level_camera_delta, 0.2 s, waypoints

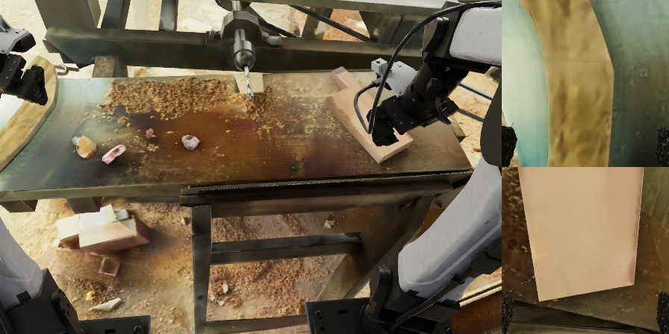R 300 493 439, 7 97 22, 89 -16 42, 94. L -426 497 504, 5 97 24, 99 0 -17, 94. Camera 564, 3 82 57, 100 -4 0

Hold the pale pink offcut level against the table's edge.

R500500500500500500500 L499505497499500500500
